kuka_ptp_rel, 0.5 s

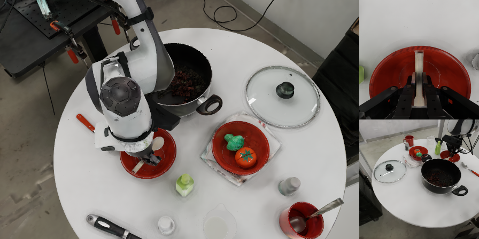R joints -14 61 -6 -89 8 149 60, 630 -224 48, -1 0 -100, -99 -11 1, 12. Camera 878 -336 774, -32 34 -89, 74 68 -1

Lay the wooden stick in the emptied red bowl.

PTP_REL {A1 -0.17, A2 0.07, A3 0.08, A4 0.18, A5 0.32, A6 -0.37, A7 -0.39}
GRIP(34.2)
